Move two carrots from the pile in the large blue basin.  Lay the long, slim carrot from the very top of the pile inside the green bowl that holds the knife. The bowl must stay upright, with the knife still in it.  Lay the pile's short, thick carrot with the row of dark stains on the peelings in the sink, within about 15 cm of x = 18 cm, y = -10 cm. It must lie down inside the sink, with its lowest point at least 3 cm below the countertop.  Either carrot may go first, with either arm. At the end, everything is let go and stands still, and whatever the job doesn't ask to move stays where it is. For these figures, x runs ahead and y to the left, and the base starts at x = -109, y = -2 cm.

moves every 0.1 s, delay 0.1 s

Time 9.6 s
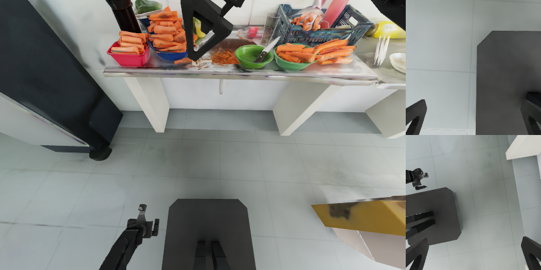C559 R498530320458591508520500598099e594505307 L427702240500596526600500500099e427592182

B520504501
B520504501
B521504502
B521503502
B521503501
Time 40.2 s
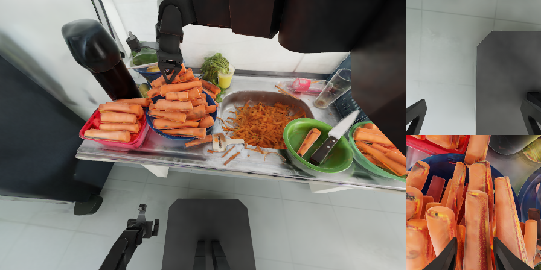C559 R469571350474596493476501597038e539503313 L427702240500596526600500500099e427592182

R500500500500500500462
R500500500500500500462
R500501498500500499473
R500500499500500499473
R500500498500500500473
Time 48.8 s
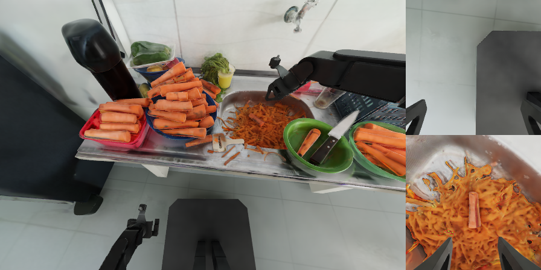C559 R570597355481594529584500554048e625523285 L427702240500596526600500500099e427592182

hold
hold
hold
hold
hold
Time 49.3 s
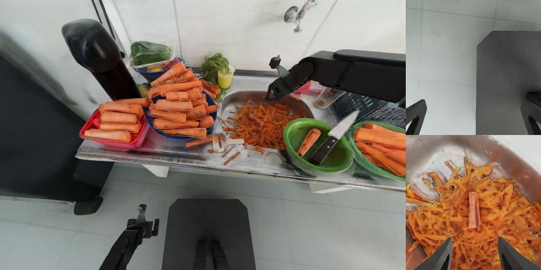C559 R570597355481594529584500554048e625523285 L427702240500596526600500500099e427592182

hold
hold
hold
hold
hold
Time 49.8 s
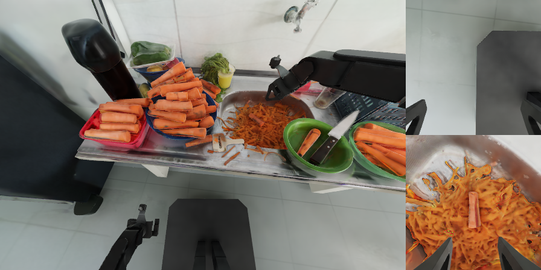C559 R570597355481594529584500554048e625523285 L427702240500596526600500500099e427592182

done
